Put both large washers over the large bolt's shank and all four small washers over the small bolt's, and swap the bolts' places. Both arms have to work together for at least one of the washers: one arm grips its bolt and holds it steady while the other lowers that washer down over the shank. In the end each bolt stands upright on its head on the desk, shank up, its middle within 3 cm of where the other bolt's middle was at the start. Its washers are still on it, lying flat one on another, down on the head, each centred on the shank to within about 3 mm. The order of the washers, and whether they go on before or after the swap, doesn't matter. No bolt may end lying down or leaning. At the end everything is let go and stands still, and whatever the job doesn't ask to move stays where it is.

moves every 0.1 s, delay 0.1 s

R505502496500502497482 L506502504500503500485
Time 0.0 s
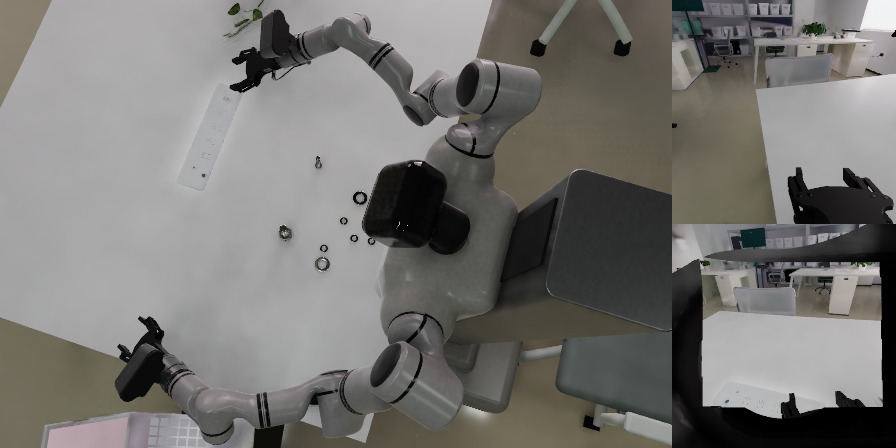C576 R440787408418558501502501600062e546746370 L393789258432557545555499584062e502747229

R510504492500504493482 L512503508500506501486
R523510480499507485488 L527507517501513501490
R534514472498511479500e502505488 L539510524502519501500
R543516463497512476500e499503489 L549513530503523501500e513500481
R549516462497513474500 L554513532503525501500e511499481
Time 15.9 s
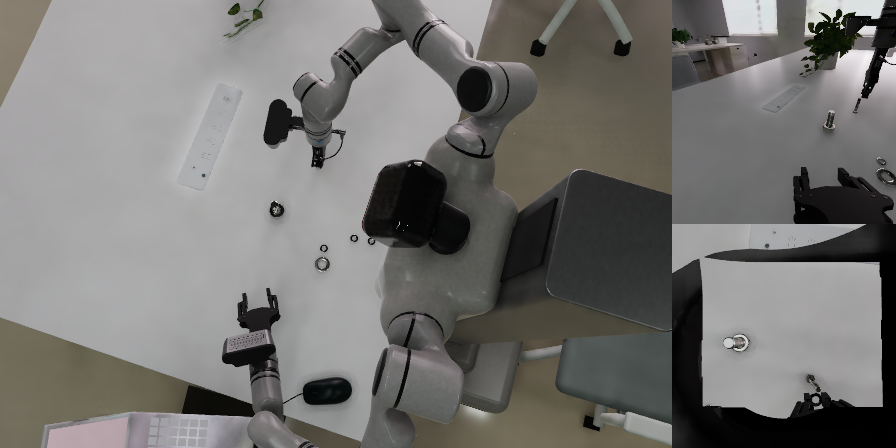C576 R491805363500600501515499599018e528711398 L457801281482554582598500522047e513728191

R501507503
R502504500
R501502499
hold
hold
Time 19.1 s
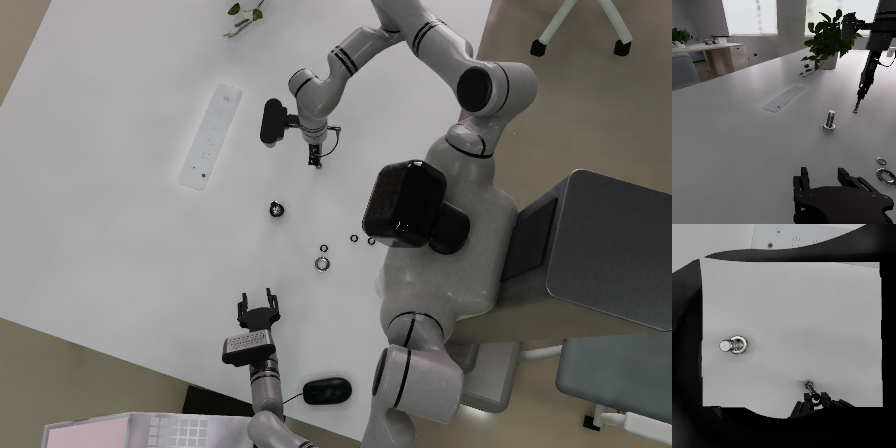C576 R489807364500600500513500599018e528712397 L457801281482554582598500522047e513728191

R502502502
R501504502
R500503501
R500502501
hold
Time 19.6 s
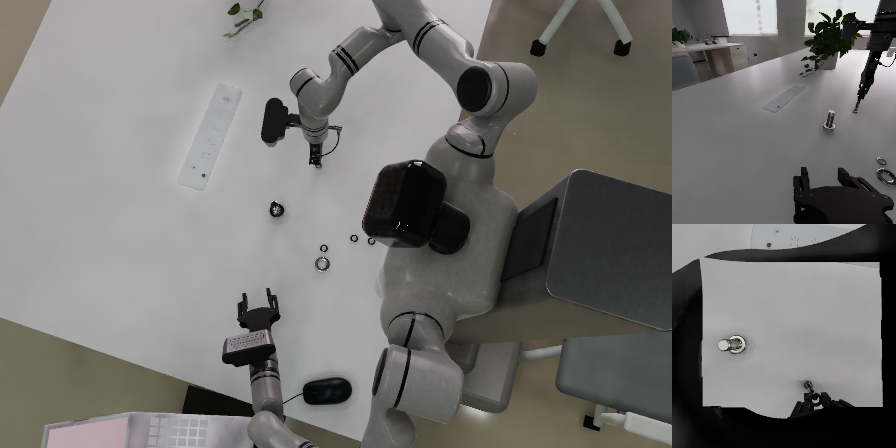C576 R490807365500600500513500599018e529712398 L457801281482554582598500522047e513728191

hold
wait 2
R500501501
R500502501
R500503501
R501504500
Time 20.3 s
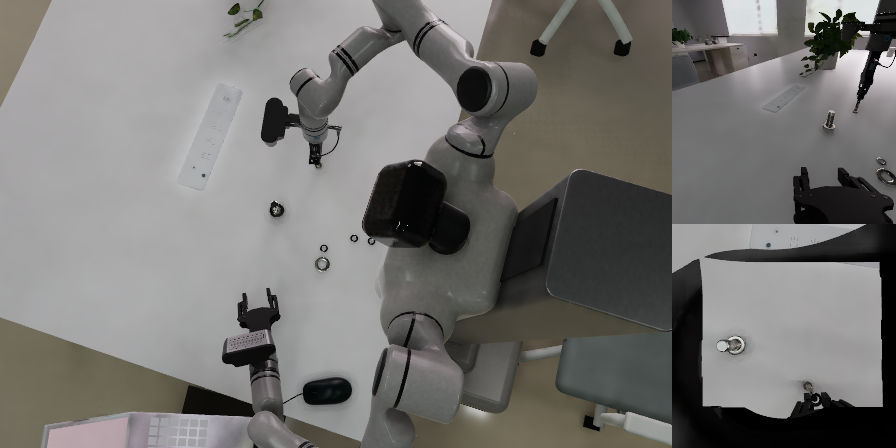C576 R490808365500600500513500599018e529712398 L457801281482554582598500522047e513728191

R501505500
R500506500
R500503500
hold
hold
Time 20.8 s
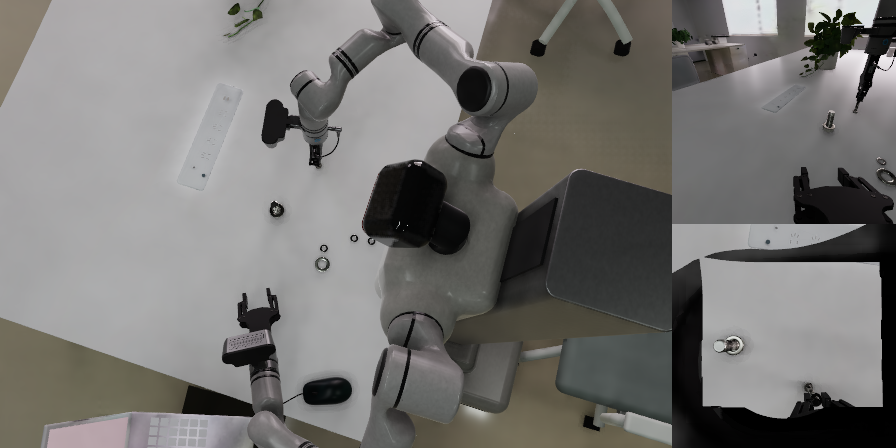C576 R490810365500600500513500599019e529713397 L457801281482554582598500522047e513728191

hold
R500505500
R500511500
R501516499
R501518499
R500514499
R500510499
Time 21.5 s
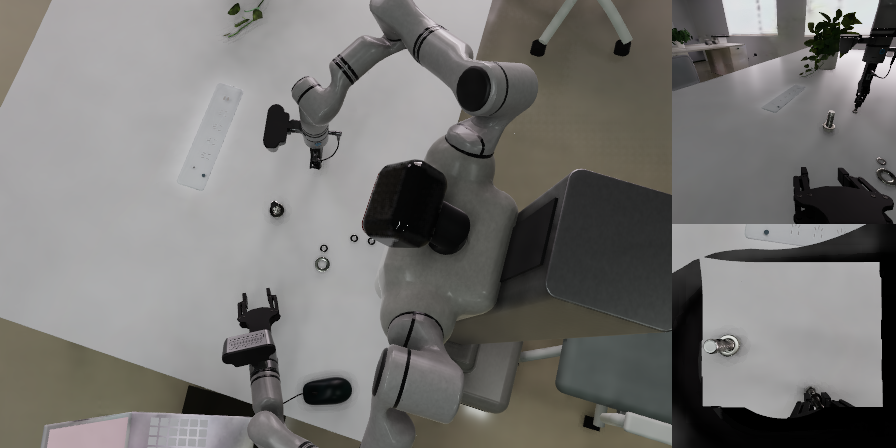C576 R490816365500600500513500599019e529716396 L457801281482554582598500522047e513728191

R499495499500500500514
R500483500500500500508
R499467500500500501505
R499458502
R506469493500500499500
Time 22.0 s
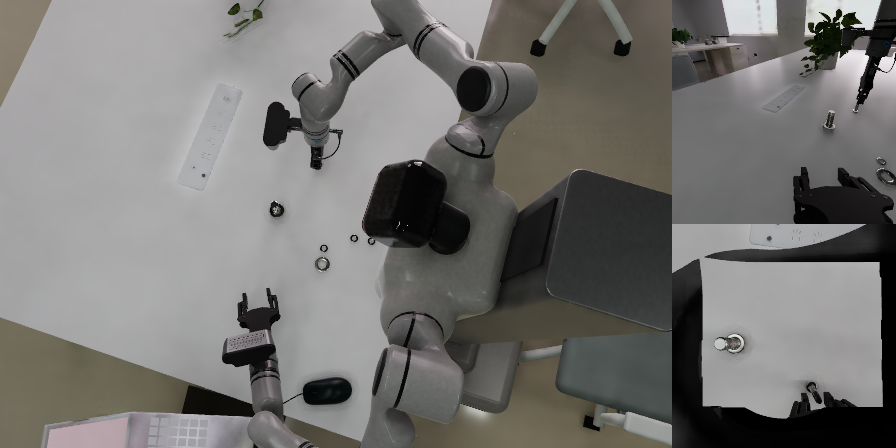C576 R490808364500600499513501599026e529714397 L457801281482554582598500522047e513728191

R513485483
R527495463500500496500e493514489
R535498450500499495500e488522480
R539500440498498495500
R539501441499498495500
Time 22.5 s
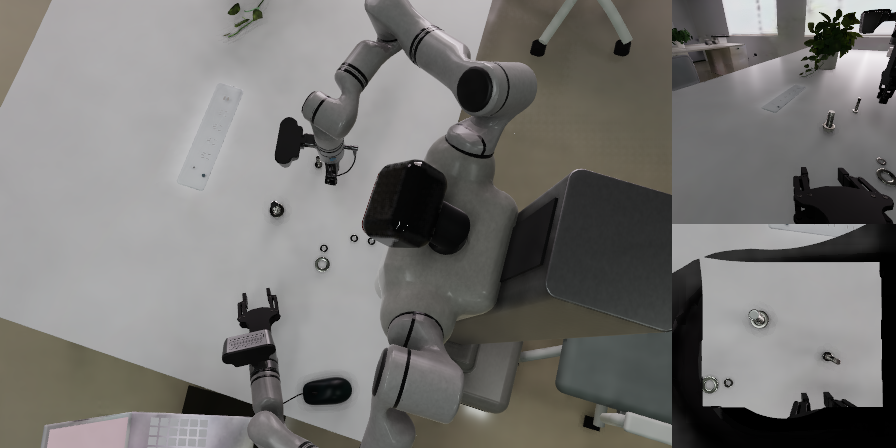C576 R502802349505600500515500599026e526716393 L457801281482554582598500522047e513728191

R539511441499498495500
R540520440498497495500
R536530446498498496500
R531537453499499496500
R520530470
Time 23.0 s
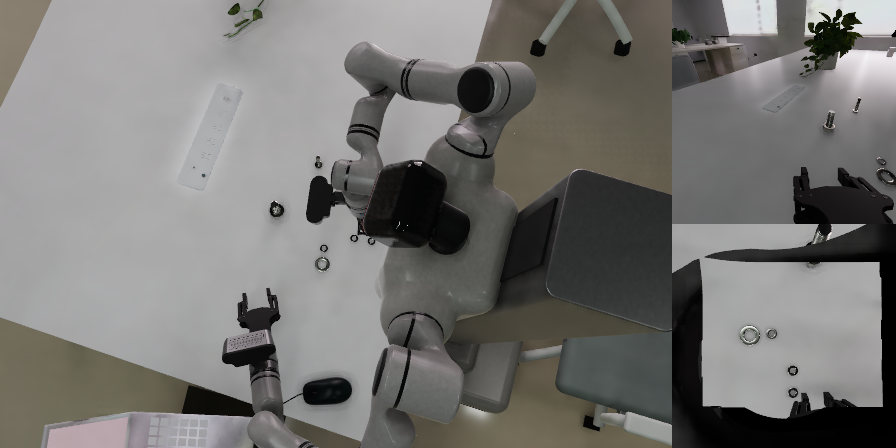C576 R521812322514599499513499599026e520729375 L457801281482554582598500522047e513728191

R511519483
R502509495
R501503497
hold
hold
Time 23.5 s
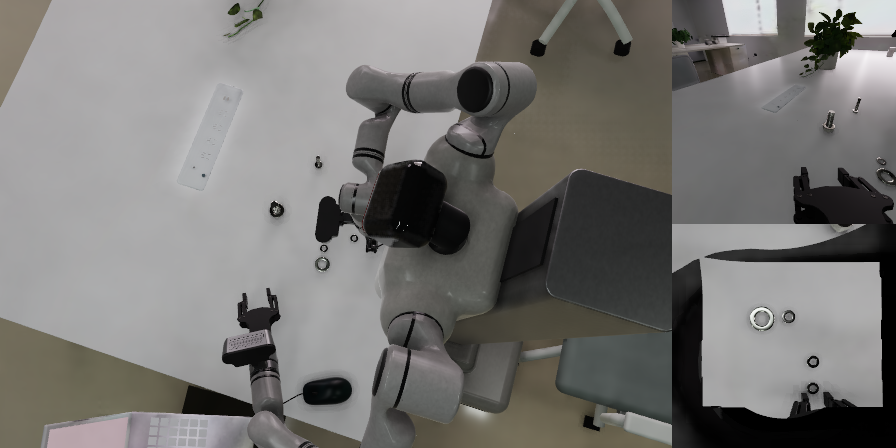C576 R525819316515599498513500599026e522734369 L457801281482554582598500522047e513728191

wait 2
R498503500
R497507501
R498508501
R500508500
R500505499
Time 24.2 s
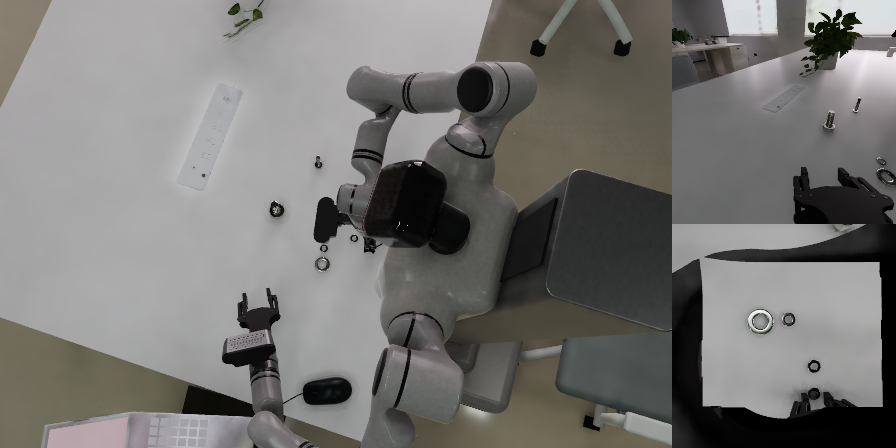C576 R524822316515599498513500599026e522734369 L457801281482554582598500522047e513728191

R500503500e495496500
R500502500500500500483e494495501
R500502501500500500484
R500501501500500500490
R500501502500500500492
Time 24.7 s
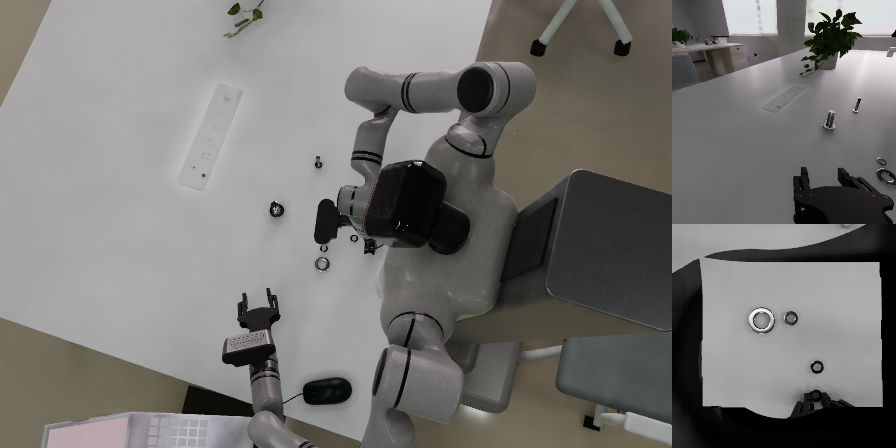C576 R525823315515599498513500599018e521733369 L457801281482554582598500522047e513728191

R498491505500500500492
R496482508500500500492
R484464524
R474451539
R463462556
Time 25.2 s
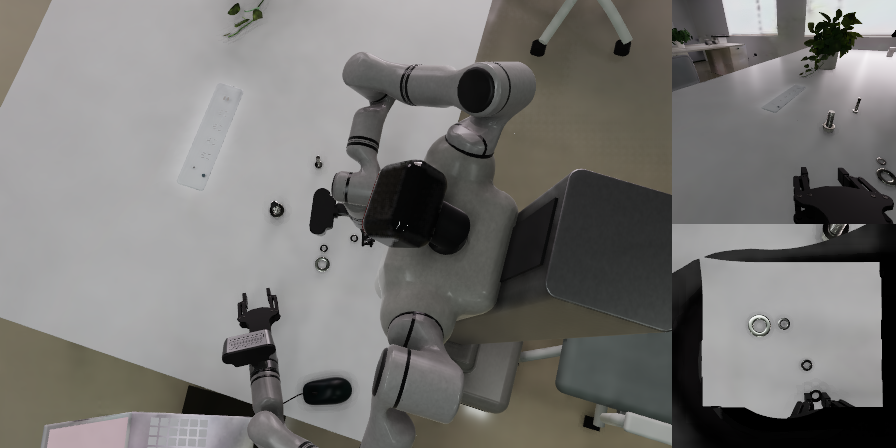C576 R521813320516599496513502599018e520729374 L457801281482554582598500522047e513728191

R461477562
R459490564
R460497562
R462499559
R464498556
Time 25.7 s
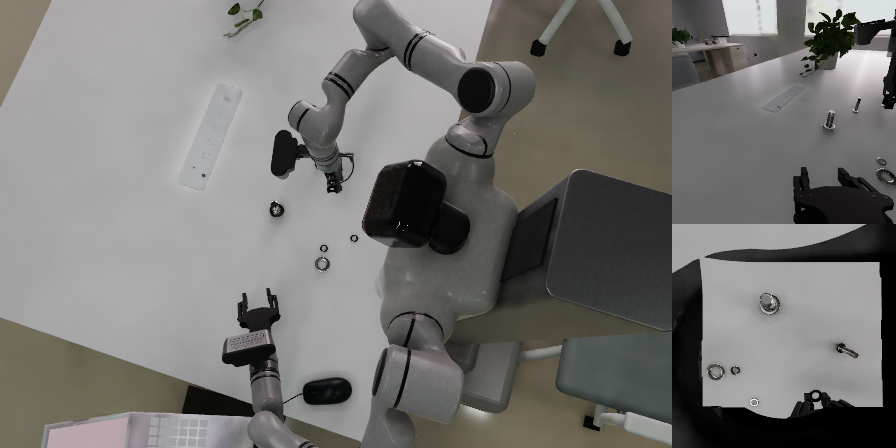C576 R501805350516599497511501599018e521715390 L457801281482554582598500522047e513728191

R474501540
R482504526e500501499
R491505509
R498506502
R501504498
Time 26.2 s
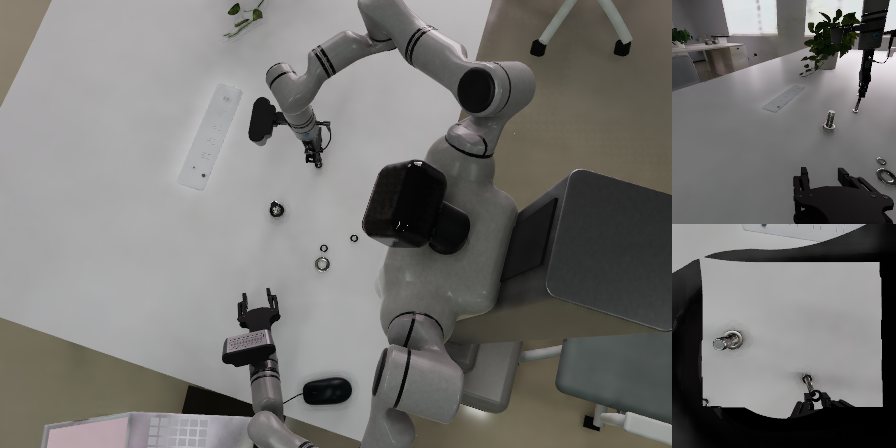C576 R491806365515599498513500599018e522712393 L457801281482554582598500522047e513728191

hold
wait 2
R501501501
R502502501
R502503501
R500504500
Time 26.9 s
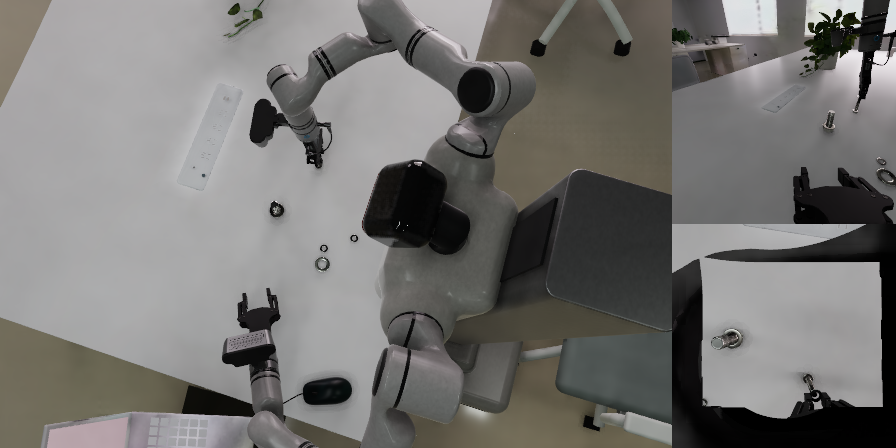C576 R491807365515599498513500599018e522713392 L457801281482554582598500522047e513728191

R500505499
R500505499
R500503500
hold
hold
